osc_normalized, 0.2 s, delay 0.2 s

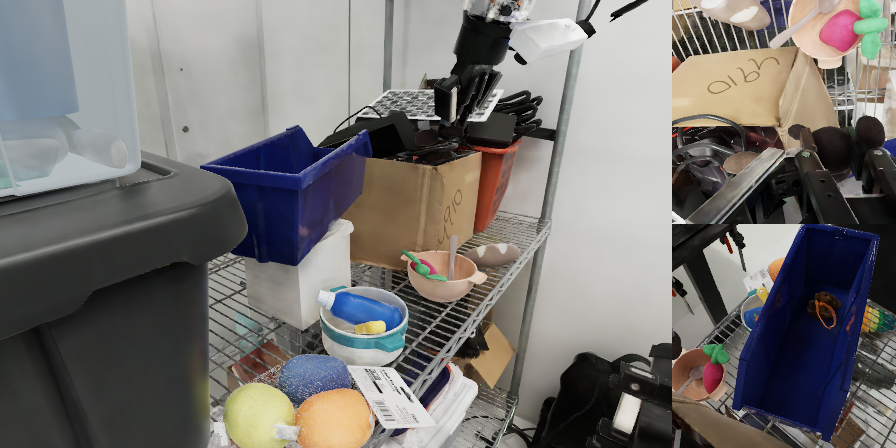R 662 -249 289, 34 -16 -93, 8 99 -14, 28. Camera 350 344 380, 65 -67 -36, -73 -69 -1

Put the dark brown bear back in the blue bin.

[0.169, 0.232, 0.053, -0.017, 0.025, 0.074, 1.00]
